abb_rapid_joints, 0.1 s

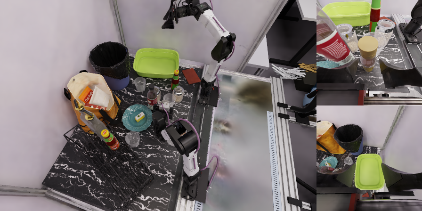R joints -41 89 105 -40 -48 -18, 378 -472 404, 95 18 -26, 18 -98 -1, 86. L joints -41 112 40 56 44 10, 252 -65 67, 6 -98 -19, -100 -6 1, 72. Camera 142 451 972, 15 -49 -86, -96 -28 0
T_ROB_R: MoveAbsJ [-40.7,88.7,104.8,-40.4,-48.4,-17.8], vmax, fine, tool0;
T_ROB_R: g_MoveTo 86.4;
T_ROB_L: MoveAbsJ [-41.2,111.7,39.8,56.3,44.4,10.3], vmax, fine, tool0;
T_ROB_L: g_MoveTo 71.9;

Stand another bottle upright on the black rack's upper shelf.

T_ROB_L: MoveAbsJ [-41.3,111.5,39.8,56.1,42.7,9.6], vmax, fine, tool0;
T_ROB_L: g_MoveTo 72.8;
